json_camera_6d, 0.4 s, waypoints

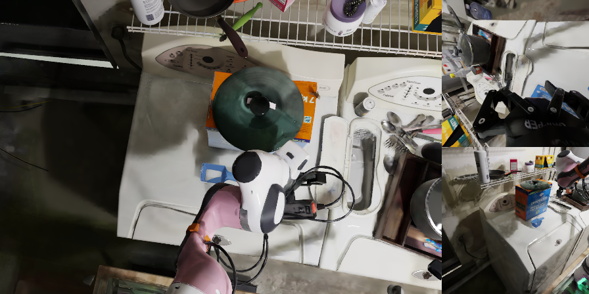R 232 100 1186, 53 17 83, -85 14 51, 88. Camera 1401, 0 -22 -98
{"arm": {"position": [0.232, 0.100, 1.186], "rotation": [0.029, 0.976, -0.217, -0.849, 0.139, 0.509], "gripper": 0.088}}

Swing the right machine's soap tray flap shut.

{"arm": {"position": [0.297, 0.117, 1.317], "rotation": [0.079, 0.973, -0.216, -0.715, 0.207, 0.668], "gripper": 0.089}}
